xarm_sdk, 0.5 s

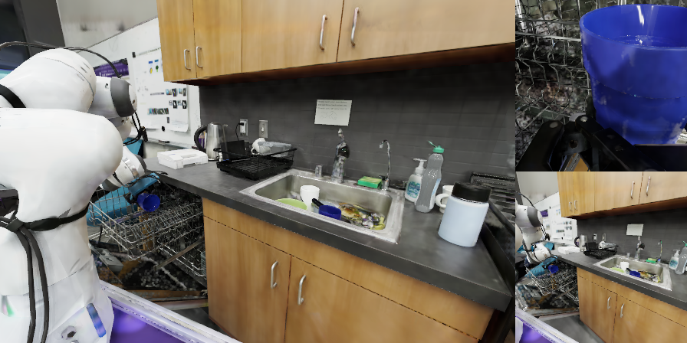R 600 480 -148, 39 7 -92, -90 26 -36, 75. Camera -153 -410 319, 91 32 -28, 34 -94 2
arm.set_servo_cartesian([599.6, 480.1, -148.2, -158.6, 9.3, -102.4])
arm.set_gripper_position(724)

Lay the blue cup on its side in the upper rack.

arm.set_servo_cartesian([627.7, 478.6, -198.1, -157.6, 9.8, -101.9])
arm.set_gripper_position(335)
